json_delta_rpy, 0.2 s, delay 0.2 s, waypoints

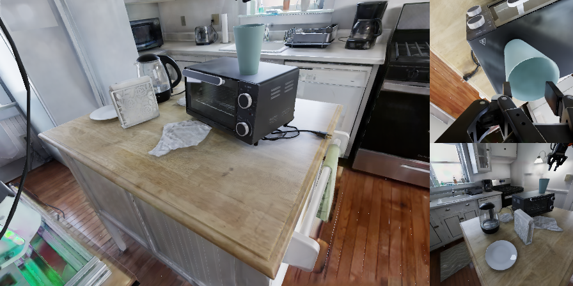R 596 -315 406, 25 -4 -97, 62 78 13, 43. Camera 30 -583 391, 69 47 -55, 52 -85 -8

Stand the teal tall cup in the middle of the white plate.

{"arm": {"position": {"x": -2.8, "y": -11.9, "z": 1.0}, "rotation": {"roll": 0.2, "pitch": 0.5, "yaw": -0.7}}}
